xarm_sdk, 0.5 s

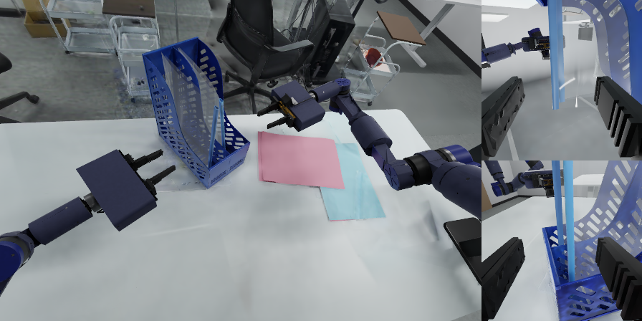R 673 -308 203, -22 96 -18, 98 22 -4, 44. L 581 -14 205, 43 -90 -1, 90 43 0, 44. Base. Head -20 60. Camera 291 -22 671, 46 -30 -83, -29 -94 18
right.set_servo_cartesian([672.8, -307.6, 202.8, -165.9, -79.6, 88.6])
right.set_gripper_position(453)
left.set_servo_cartesian([580.5, -14.2, 205.1, 148.9, 89.5, 84.6])
left.set_gripper_position(452)
base.move(0.0, 0.0, 0.0)
head.move(-19.8, 59.9)

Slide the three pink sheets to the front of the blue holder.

right.set_servo_cartesian([617.9, -357.5, 153.8, -170.1, -49.1, 83.8])
right.set_gripper_position(455)
left.set_servo_cartesian([558.0, 118.7, 205.0, 149.7, 89.5, 85.4])
base.move(0.0, 0.0, -0.1)
head.move(-19.7, 59.9)
